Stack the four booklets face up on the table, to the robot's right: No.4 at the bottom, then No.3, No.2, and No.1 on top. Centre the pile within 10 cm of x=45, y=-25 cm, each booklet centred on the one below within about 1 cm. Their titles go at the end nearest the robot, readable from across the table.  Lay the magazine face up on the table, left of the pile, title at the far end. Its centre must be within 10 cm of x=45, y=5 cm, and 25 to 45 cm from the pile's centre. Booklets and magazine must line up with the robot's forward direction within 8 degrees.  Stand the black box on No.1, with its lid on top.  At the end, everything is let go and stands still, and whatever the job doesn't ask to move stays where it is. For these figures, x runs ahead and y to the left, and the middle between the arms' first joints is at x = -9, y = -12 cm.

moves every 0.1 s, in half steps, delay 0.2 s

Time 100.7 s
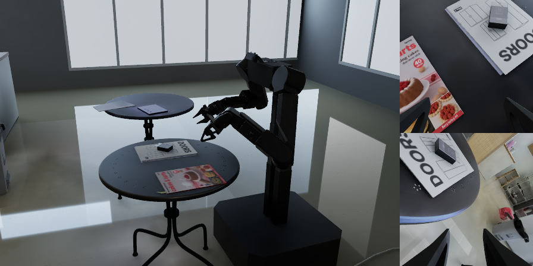C520 R492674776418534453445428543039e593652844 L507664678434572520529501596084e593662624

L579478456
L564484470
L535486491
L519490500
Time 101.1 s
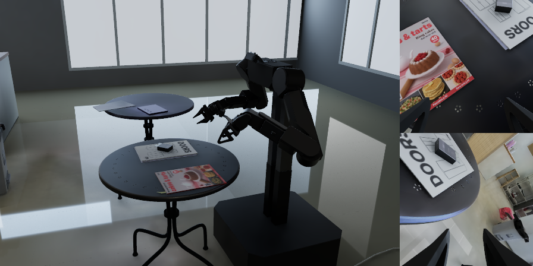C520 R492674776418534453445428543039e593652844 L524662666433571519527500596084e616652613

L506490508
L506492508
L506492508
L506492508
L506496508
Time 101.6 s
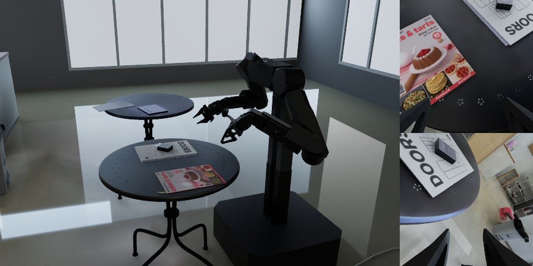C520 R492674776418534453445428543039e593652844 L527661664432571518527501596084e620649612

L504498506
hold
hold
hold
